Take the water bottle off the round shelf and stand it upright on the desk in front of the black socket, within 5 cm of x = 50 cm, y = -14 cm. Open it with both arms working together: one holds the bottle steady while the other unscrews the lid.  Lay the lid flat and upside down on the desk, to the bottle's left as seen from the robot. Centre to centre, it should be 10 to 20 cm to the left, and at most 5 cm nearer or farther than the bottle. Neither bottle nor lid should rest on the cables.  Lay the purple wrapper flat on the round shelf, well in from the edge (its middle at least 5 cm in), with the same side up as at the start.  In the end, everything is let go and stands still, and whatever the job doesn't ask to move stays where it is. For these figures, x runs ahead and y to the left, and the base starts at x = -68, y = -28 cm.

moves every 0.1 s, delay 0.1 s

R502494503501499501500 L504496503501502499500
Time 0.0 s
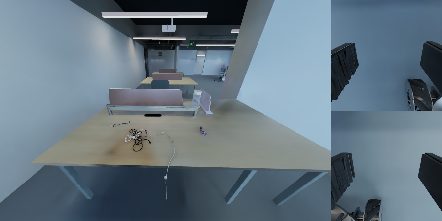C528 R599729282497597525600503500072e606626198 L390730263500596527600501498072e387619182 E500528

R501488507503498502500 L509494508503503498500
R507479510504496503500 L516488513505505497500
R510471513505495505500 L523483516506508496500e484496501
R515462517505494505500 L530478520507511495500e478495502
R518454518505492505500 L535473522509514495500
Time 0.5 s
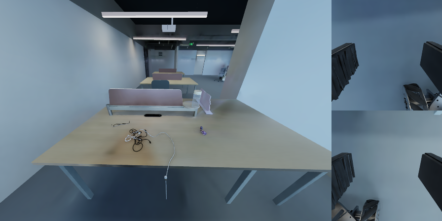C528 R604717286489595529599509508072e617624196 L400723270510593535599496484072e382618182 E500528

R519451520506491505500 L536471522509514494500
R518451518505491505500 L536471520508513494500
R518450518503491504500 L535471519508513494500
R519449518503491503500 L535471517508514494500
R517449518503491503500 L535471516508514494500
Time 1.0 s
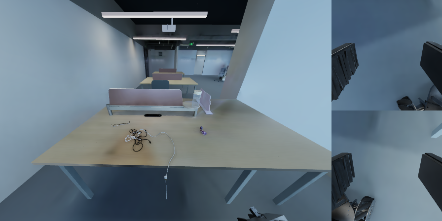C528 R615691295475592532595517526072e637618201 L419707280531584544590489458072e372616186 E500528

R516447517502491503500 L536469516508514494500
R516447516501491502500 L535469515507514494500
R516446516501490501500 L536468515507514494500
R514445517500491500500 L534468514507513494500
R513445515499492500500 L535468513507513494500
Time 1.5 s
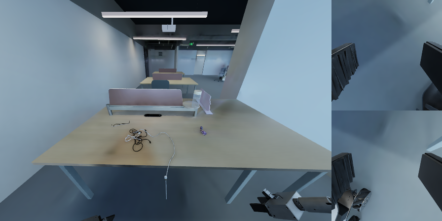C528 R623665302468591526589520540072e653610212 L437692286550575544576487436072e362616195 E500528

R512445515500491499500 L534467513507513494500
R512444515500491499500 L534466514507514494500
R511443515499492498500 L534465514507513494500
R510443515498493497500 L534465514507513494500
R508444514499493497500 L533465513506513494500e490498547
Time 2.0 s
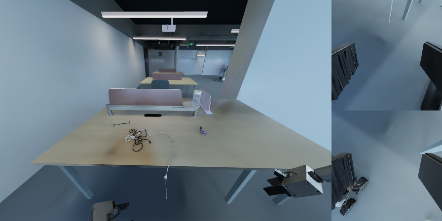C528 R630635308467593518582519554072e667596232 L455674292568563537556488418072e354616214 E500528

R507443513499493497500 L531463515506512495500
R505443513498494496500 L531463515506511494500
R505443513498494495500 L532462517506511493500
R503443512498495495500 L530463516505511494500
R502444512497496494500 L529461517506511494500
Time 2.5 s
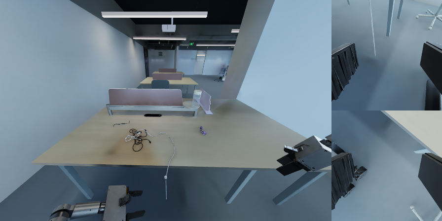C528 R633604315472595510576516563072e675569251 L473655298582551525534490406072e352614238 E500528

R500445510497496493500 L529460518506510493500
R499445509497497492500 L528459519505509493500
R496444510498497492500 L527458520504509493500
R494444510498498492500 L527457521504509493500
R492445509498499491500 L527456523504508492500
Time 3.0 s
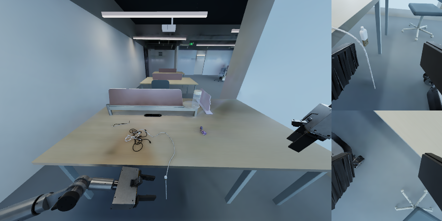C528 R633573320484599503574510566072e670533262 L488635306591539511514495401072e357609261 E500528

R491447509498500491500 L526456524504507492500
R491454508499501492500 L521462521502505493500
R490463506500501493500 L517466519502505494500
R493476504500501495500 L511476514502503496500
R495485503500501497500 L507483511501501497500
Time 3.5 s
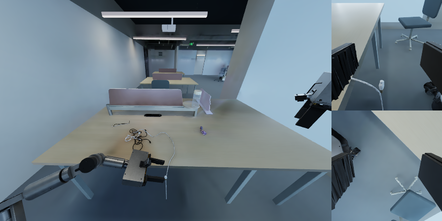C528 R627547323499600500575501566072e655511270 L499616317596528502502500400072e368607274 E500528

R498494502 L504491506
L502496503
L501497502
L500497502
L500498501
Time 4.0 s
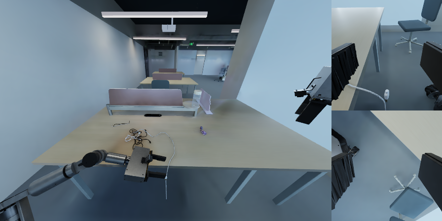C528 R627546324501600500576500565072e652508271 L500615317596527501501499400072e370607276 E500528

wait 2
B504502501
B509503501
B514505501
B517507500
B518507500
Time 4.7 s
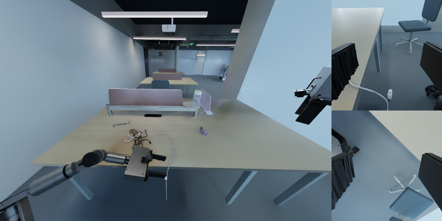C528 R627546324500600500576500565072e652508271 L500614317596526501501499400072e370607276 E500528

B518507500
B518507500
B518507501
B518508501
B518508500
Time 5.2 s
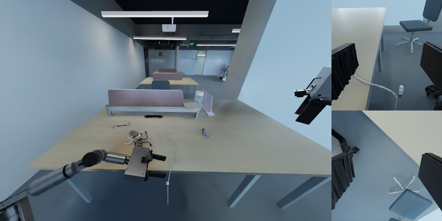C528 R627546324500600500576500565072e652508271 L500614317596526501501499400072e370607276 E500528

B518508500
B518507500
B518507500
B518507500
B518507501
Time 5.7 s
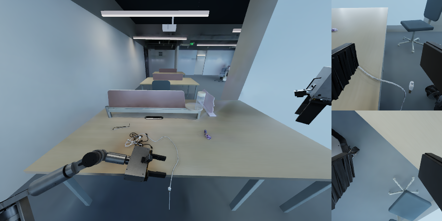C528 R627546324500600500576500565072e652508271 L500614317596526501501499400072e370607276 E500528

B518507501
B519507500
B519507500
B519508500
B518508500
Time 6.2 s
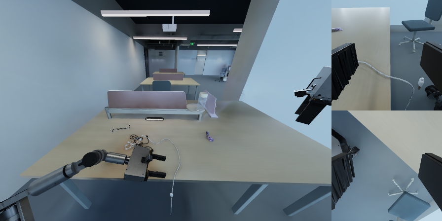C528 R627546324500600500576500565072e652508271 L500614317596526501501499400072e370607276 E500528

B518508501
B518507500
B518507500
B518507501
B518507501
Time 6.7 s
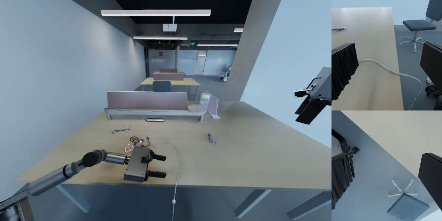C528 R627546324500600500576500565072e652508271 L500614317596526501501499400072e370607276 E500528

B518508500
B518508500
B518508501
B518507501
B518507500
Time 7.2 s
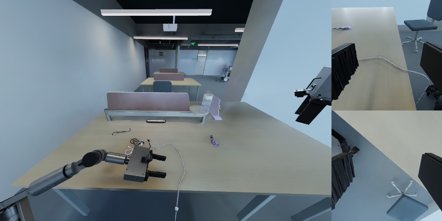C528 R627546324500600500576500565072e652508271 L500614317596526501501499400072e370607276 E500528

B518507500
B518507500
B518507501
B518507501
B518507500
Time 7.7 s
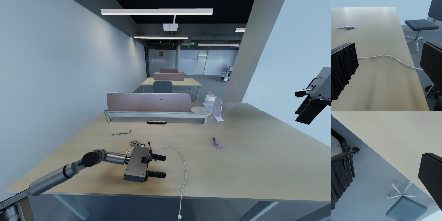C528 R627546324500600500576500565072e652508271 L500614317596526501501499400072e370607276 E500528

B519507500
B519508500
B519508501
B518508501
B518507500
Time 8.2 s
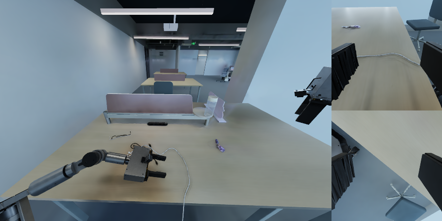C528 R627546324500600500576500565072e653508271 L500614317596526501501499400072e370607276 E500528

B518507500
B518507500
B518507500
B518507501
B518507501
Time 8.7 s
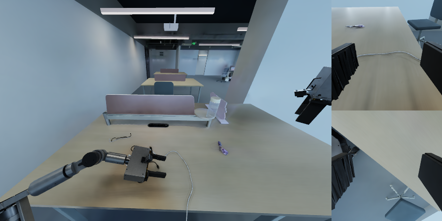C528 R627546324500600500576500565072e652508271 L500614317596526501501499400072e370607276 E500528

B518508500
B518508500
B518508500
B518507501
B518507501
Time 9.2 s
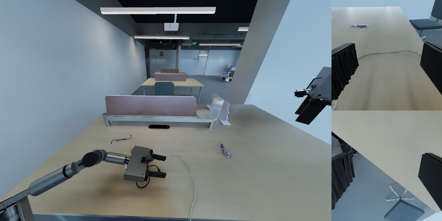C528 R627546324500600500576500565072e652508271 L500614317596526501501499400072e370607276 E500528

B518507501
B518507500
B519507500
B519507500
B519508500
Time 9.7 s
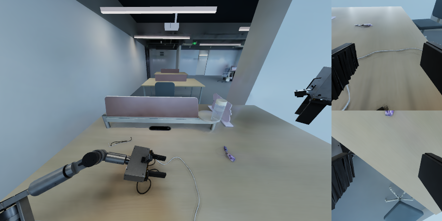C528 R627546324500600500576500565072e652508271 L500614317596526501501499400072e370607276 E500528

B518508500
B518508500
B518507501
B518507501
B518507501
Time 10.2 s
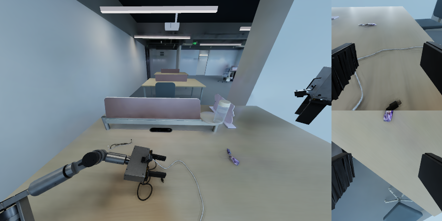C528 R627546324500600500576500565072e652508271 L500614317596526501501499400072e370607276 E500528

B518507500
B518507500
B518507500
B518507501
B518508501
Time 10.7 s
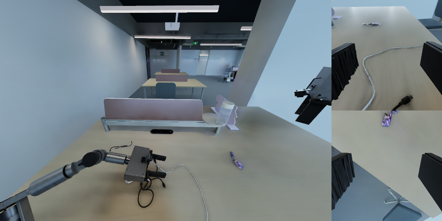C528 R627546324500600500576500565072e652508271 L500614317596526501501499400072e370607276 E500528

B518508500
B518508500
B518507500
B518507500
B518507501
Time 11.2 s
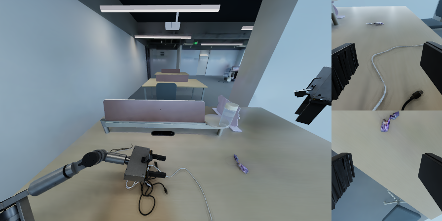C528 R627546324500600500576500565072e652508271 L500614317596526501501499400072e370607276 E500528

B518507501
B519507500
B519507500
B519508501
B518508501
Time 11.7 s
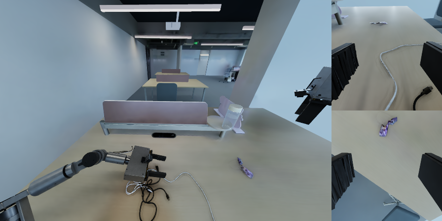C528 R627546324500600500576500565072e652508271 L500614317596526501501499400072e370607276 E500528

B518508500
B518507500
B518507500
B518507500
B518507501
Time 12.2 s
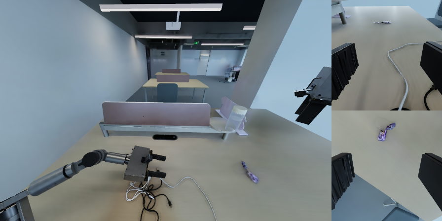C528 R627546324500600500576500565072e652508271 L500614317596526501501499400072e370607276 E500528

B518507501
B518507501
B518508500
B518508500
B518508500
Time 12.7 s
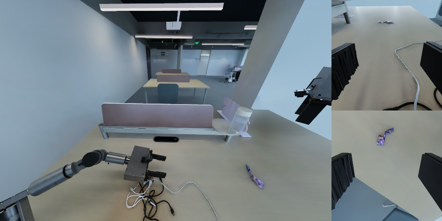C528 R627546324500600500576500565072e652508271 L500614317596526501501499400072e370607276 E500528

B518507500
B518507500
B518507501
B518507501
B519507501
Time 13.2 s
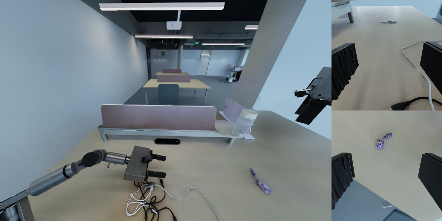C528 R627546324500600500576500565072e652508271 L500614317596526501501499400072e370607276 E500528

B519507500
B519507500
B518508500
B518508501
B518508501
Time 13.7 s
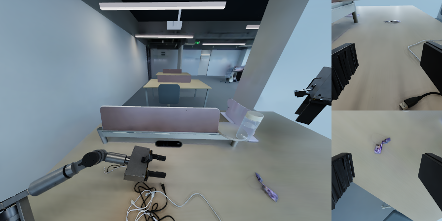C528 R627546324500600500576500565072e652508271 L500614317596526501501499400072e370607276 E500528

B518507500
B518507500
B518507500
B518507500
B518507500
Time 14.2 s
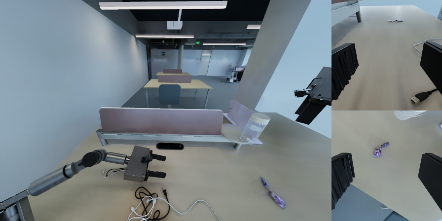C528 R627546324500600500576500565072e652508271 L500614317596526501501499400072e370607276 E500528

B518507501
B518507501
B518508500
B518508500
B518508500
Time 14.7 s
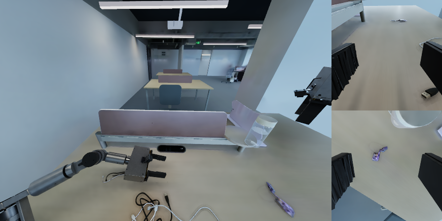C528 R627546324500600500576500565072e652508271 L500614317596526501501499400072e370607276 E500528

B519507501
B519507501
B519507500
B518507500
B518507500
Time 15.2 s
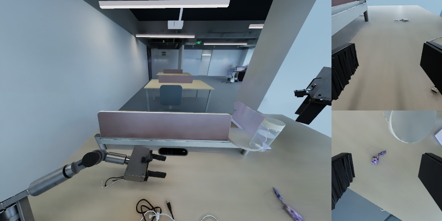C528 R627546324500600500576500565072e652508271 L500614317596526501501499400072e370607276 E500528

B518507500
B518508500
B518508501
B514506501
B509504500
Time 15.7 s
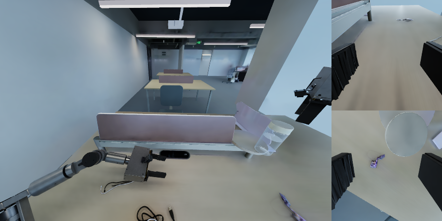C528 R627546324500600500576500565072e653508270 L500614317596526501501499400072e370607275 E500528

hold
hold
hold
hold
E400633
E400633
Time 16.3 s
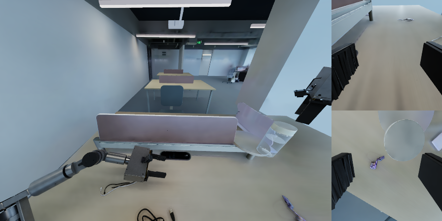C532 R622545331500600500572500570072e650507279 L495613316596526507507499400072e368606267 E498530

E444589
E488524
hold
hold
R500504506
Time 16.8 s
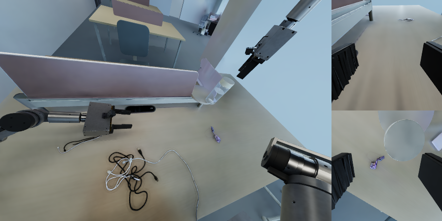C551 R600539352500600500556500583072e638501307 L479607312593526526527499404072e364600238 E480554

R501509512
R501516518
R501522523
R502521514
R501517503
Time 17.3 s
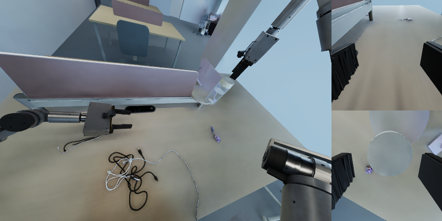C551 R600546360500600500556500583072e637503310 L479607312593526526527499404072e364600238 E480554

R500509500
R500502499
hold
hold
R501504500
R502509499
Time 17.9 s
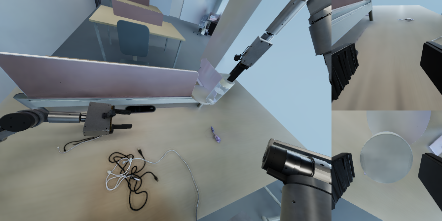C551 R601550360500600500556500583072e639506310 L479607312593526526527499404072e364600238 E480554

R501510499
R500510499
R500511500
R501511500
R500510499
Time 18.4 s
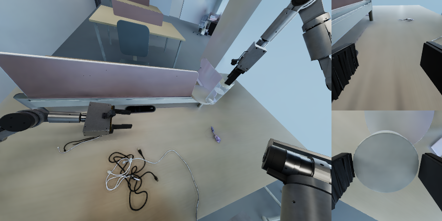C551 R601556360500600500556500583072e641509311 L479607312593526526527499404072e364600238 E480554

R500510500
R500505500500500500494
R500501500500500500494
R500500500500500500489
R500500500500500500494
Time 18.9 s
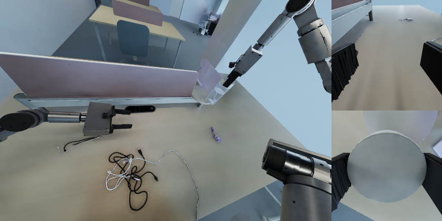C551 R601558360500600500556500583068e642510311 L479607312593526526527499404072e364600238 E480554

R500500500500500500489
R500500500500500500494
R500500500500500500494
R500500500500500500494
R500500500500500500504
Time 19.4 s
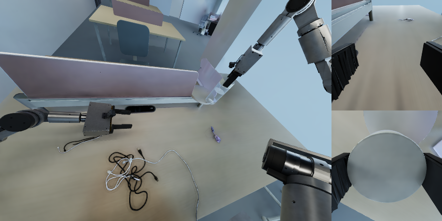C551 R601558360500600500556500583068e642510311 L479607312593526526527499404072e365600238 E480554

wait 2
R500493500 L503503502
R500485500 L507505504501500499500
R490484492 L508506504
R479484485 L509507504
R467491476 L509507504500500499500
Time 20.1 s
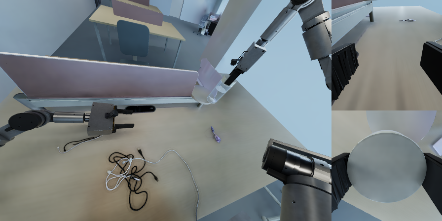C551 R599554358501600500557500582068e640508311 L481609314593525527528500404072e367601238 E480554

R458497469 L509506504
R455501468 L509506504500500498500
R454503469 L509507504
R453508472 L509507504
R451511475 L508506504501500499500
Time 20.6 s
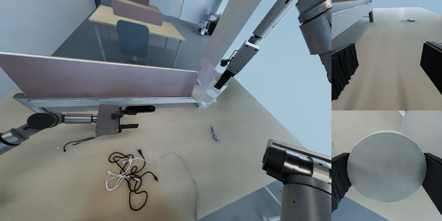C551 R573554341501600500556499583068e631503313 L486613316594523527528500404072e373604240 E480554

R449515479 L508506504
R450519482 L508506504
R450521485 L505503502
R451523487
R450524488
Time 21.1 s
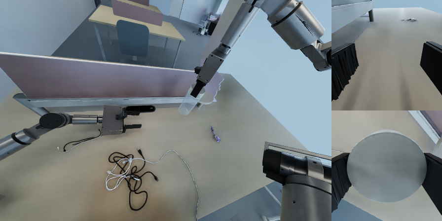C551 R545564331501600501556499583068e612500317 L489616318594522527528500404072e376605240 E480554

R450524487
R450524487
R450524487
R449525487
R450524487
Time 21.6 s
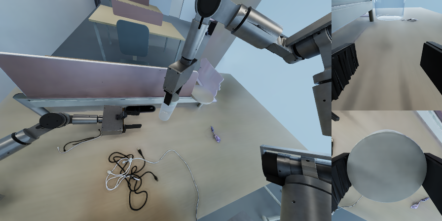C551 R518577325501600501556499583068e588503319 L489616318594522527528500404072e376605240 E480554

R459530489
R469536492
R485534495
R497531498
R500521499
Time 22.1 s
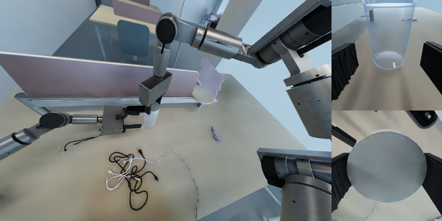C551 R503592321501600500555499583068e573510319 L489616318594522527528500404072e376605240 E480554

R501513499
R501508500
R501507500
R500504500
hold
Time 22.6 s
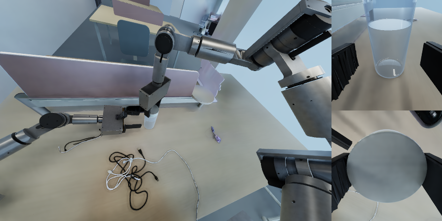C551 R503597321500600500556500583068e573512320 L489616318594522527528500404072e376605240 E480554

hold
hold
hold
L507501502
L515503503
L518504503
